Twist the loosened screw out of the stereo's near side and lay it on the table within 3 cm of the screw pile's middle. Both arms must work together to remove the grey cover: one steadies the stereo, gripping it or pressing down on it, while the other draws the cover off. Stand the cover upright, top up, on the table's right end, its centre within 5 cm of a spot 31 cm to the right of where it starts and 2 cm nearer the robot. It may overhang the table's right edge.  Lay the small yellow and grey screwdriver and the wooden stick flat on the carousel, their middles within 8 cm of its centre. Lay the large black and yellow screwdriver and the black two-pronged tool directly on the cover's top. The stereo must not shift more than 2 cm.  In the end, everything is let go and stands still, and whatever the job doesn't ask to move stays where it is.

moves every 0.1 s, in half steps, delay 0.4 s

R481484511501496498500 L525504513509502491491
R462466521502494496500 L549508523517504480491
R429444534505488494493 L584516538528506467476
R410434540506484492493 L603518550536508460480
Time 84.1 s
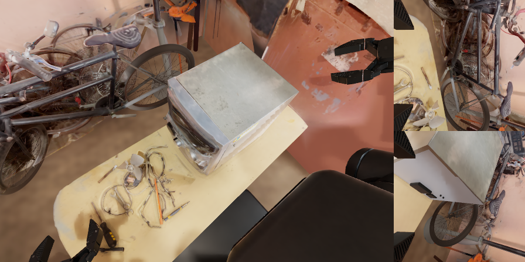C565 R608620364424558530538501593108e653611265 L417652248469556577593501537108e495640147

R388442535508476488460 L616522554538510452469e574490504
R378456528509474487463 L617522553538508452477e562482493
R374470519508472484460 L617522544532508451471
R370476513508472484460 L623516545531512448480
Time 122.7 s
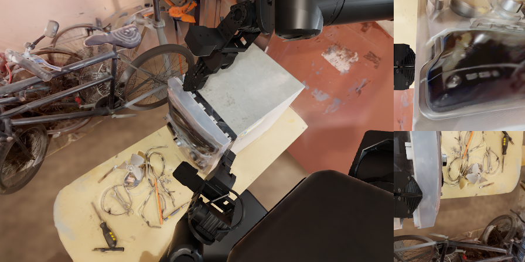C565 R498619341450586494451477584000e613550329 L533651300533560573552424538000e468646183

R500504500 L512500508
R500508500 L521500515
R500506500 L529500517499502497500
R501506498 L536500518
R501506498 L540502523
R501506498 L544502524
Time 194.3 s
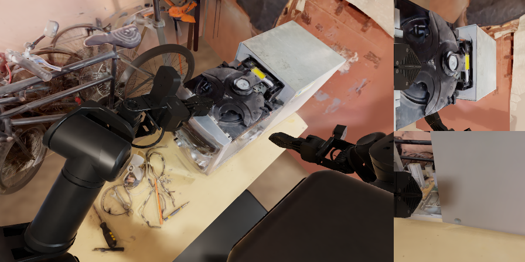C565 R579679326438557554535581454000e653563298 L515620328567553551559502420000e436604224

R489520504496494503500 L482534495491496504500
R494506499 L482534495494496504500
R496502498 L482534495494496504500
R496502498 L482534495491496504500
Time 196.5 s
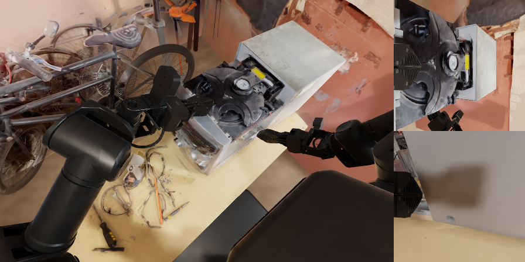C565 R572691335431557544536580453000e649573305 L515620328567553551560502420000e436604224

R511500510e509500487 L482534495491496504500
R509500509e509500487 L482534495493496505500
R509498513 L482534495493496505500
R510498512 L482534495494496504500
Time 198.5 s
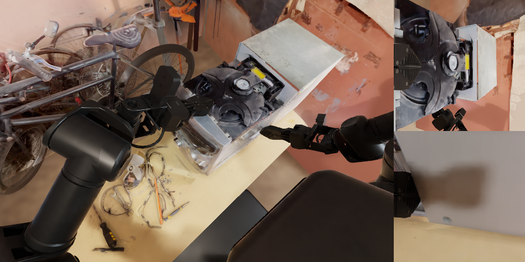C565 R576691339430557544536580453000e652572302 L515620328567553551560502420000e436604224

L483534494494496504500
L482534495494496504500
L482534495491496504500
L482534495491496504500
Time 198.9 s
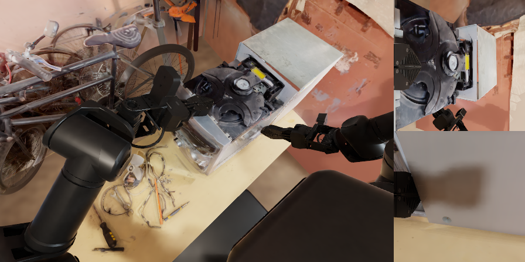C565 R577691339431557544536580453000e652572302 L515620328567553551560502420000e436604224

L482534495491498504500
L483534494491498504500
L482534495494496504500
L482534495494496504500
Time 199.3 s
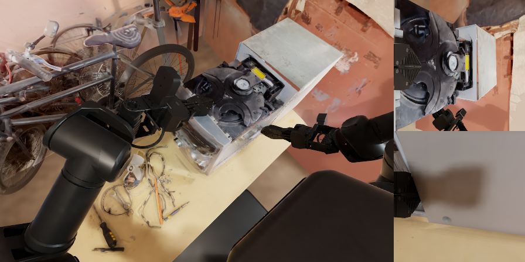C565 R577691339431557544536580453000e652572302 L515620328567553552560502420000e436604224

L482534495491496504500
L482534495491496504500
L482534495491496504500
L482534495494496504500
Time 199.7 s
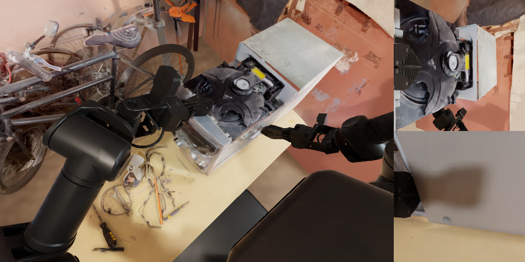C565 R577691339431557544536580453000e652572302 L515620328567553551559502420000e436604224

L482534495494496504500
R502498483 L482534495491496504500
R504494466 L482534495491496504500
R522476448 L482534495491496504500
R541458442 L482534495491496504500
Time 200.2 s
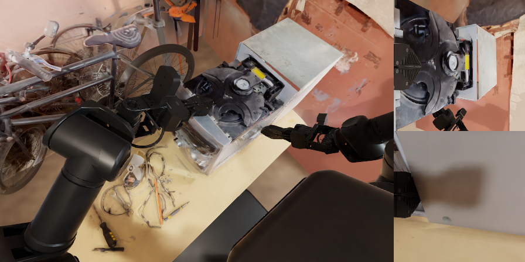C565 R577691339431557544536580453000e652572301 L515620328567553551559502420000e436604224

R550426467500498496500 L482534495491496504500
R547398490501496494500 L482534495494496504500
R547376513505496494500 L482534495494496504500
R546372516506494492500 L482534495492496503500
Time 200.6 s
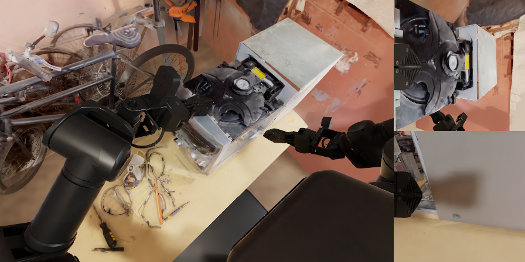C565 R579687332431557545536581454000e654567297 L515620328567553551560502420000e436604224

R545372518506494492500 L482534495491496504500
R543374517505494491500e452390435 L482534495491496504500
R545376527508488484500e439396451 L482534495491496504500
R545380536512480477500 L482534495491496504500
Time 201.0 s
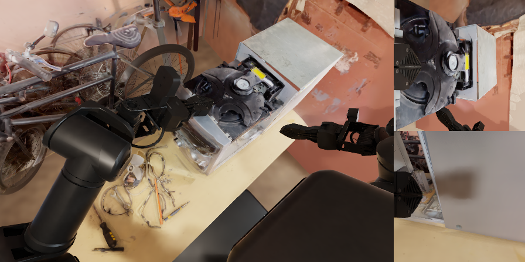C565 R589666330431559543540580455000e656547280 L515620328567553551560502420000e436604224

R542392559517470466500 L482534495493496505500
R538400575522462457500 L482534495494496504500
R530410582524458454500 L482534495492496503500
R527420583524458452500 L482534495491496504500
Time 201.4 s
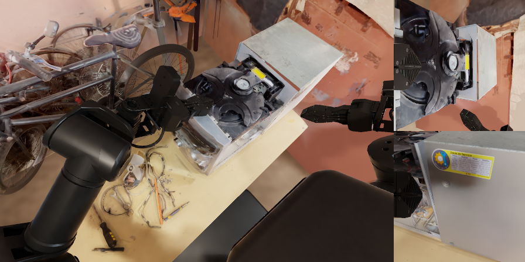C565 R597640334433562540550578463000e647526266 L515620328567553551560502420000e436604224

R520428589524456452500 L482534495491496504500
R515430595524456452500e451470547 L482534495491496504500
R491446610522460457500e449476570 L482534495494496504500
R475466620517464462500 L482534495494496504500
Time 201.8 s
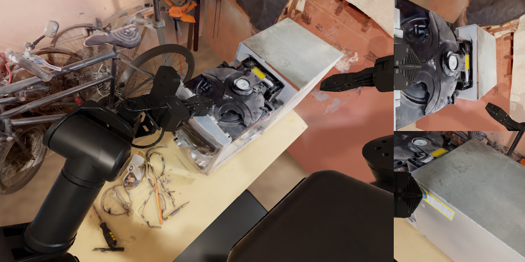C565 R605621348444575534578562491000e637515266 L515620328567553551560502420000e436604224

R452494621512474472500 L482534495491496504500
R438514619509484482500 L482534495491496504500
R430528612505486487500 L482534495491496504500
R430530612505486487500e430528610 L482534495492496503500
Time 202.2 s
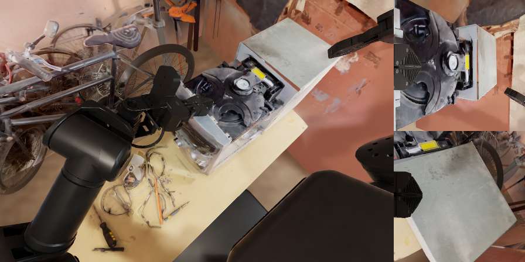C565 R607608369461586534591532525000e628511276 L515620328567553551560502420000e436604224

R430532612505488487500e420536605 L482534495494496504500
R432534611505488487500 L482534495493496505500
R432534611505488487500 L482534495491496504500
R435534611505488487500 L482534495491496504500
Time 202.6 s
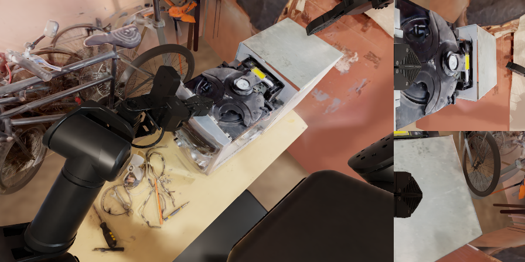C565 R595610394469588535591517539000e618514297 L515620328567553551560502420000e436604224

R439544602504490488500 L482534495491496504500
R447552592502492487500 L482534495491496504500
R467574555500496491500 L482534495494496504500
R486590524 L482534495494496504500
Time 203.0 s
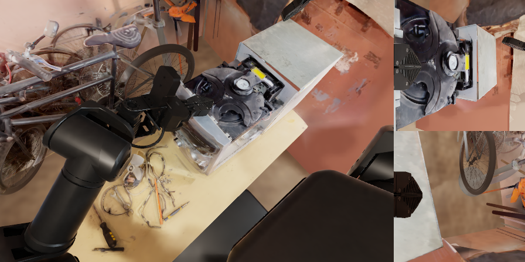C565 R581614417473589537588507547000e601524316 L515620328567553551560502420000e436604224

R503584499 L482534495491496504500
R506570492 L482534495491496504500
R504540493 L482534495491496504500
R503518495 L482534495494496504500
